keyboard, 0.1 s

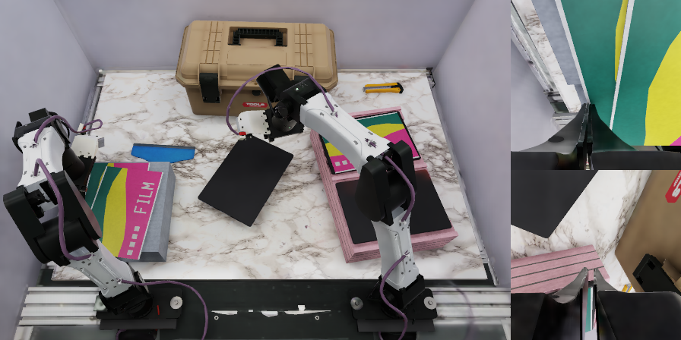R 87 814 584, -14 93 33, -25 -35 90, 7. L -437 851 397, -2 100 4, 99 2 -13, 0. Camera 960, 0 87 49, 100 0 0

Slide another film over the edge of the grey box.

R> a22 f8 s5 i2 q3 j2 z9 L> d5 f1 s1
